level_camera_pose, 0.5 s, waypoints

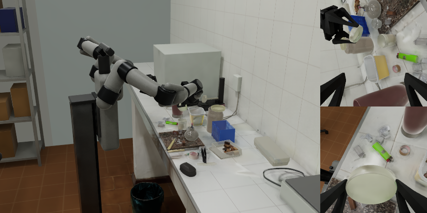R 132 647 1793, -47 68 56, 83 11 55, 61. L -39 593 1915, 68 54 -50, -52 83 19, 78. Camera 814, 0 34 94, 100 0 0
R533662698453568556583511555061 L490648729568554450448583519078

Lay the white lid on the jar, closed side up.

R534668704483597516562498579055 L485648734567559455446580525079
